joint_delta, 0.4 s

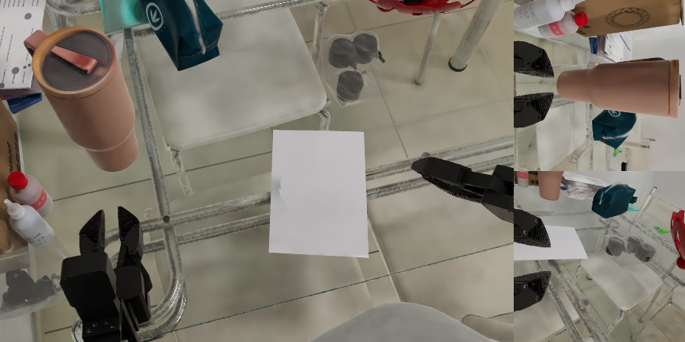R joints -3 -75 40 -98 -124 9 10, 444 -323 65, 67 49 -56, -19 -61 -77, 32. L joints 15 16 -22 -120 18 25 28, 472 127 104, 93 -4 -37, -5 -100 0, 19. Camera 140 9 863, 41 -11 -90, -25 -97 0

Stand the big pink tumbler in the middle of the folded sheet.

R501368470503431553522501 L360452481704496431481570
